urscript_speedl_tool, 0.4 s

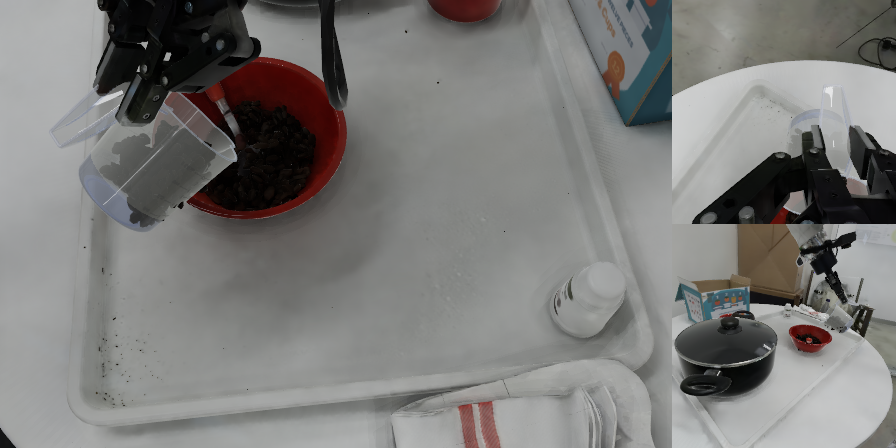R -128 351 269, -53 76 -39, -60 0 80, 25. Camera 551, 1 89 45, 100 -1 0

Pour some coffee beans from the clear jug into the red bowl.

speedl(in_tool([0.018, -0.041, 0.015, -0.21, -0.59, 0.36]), a=5)
rq_move(255)
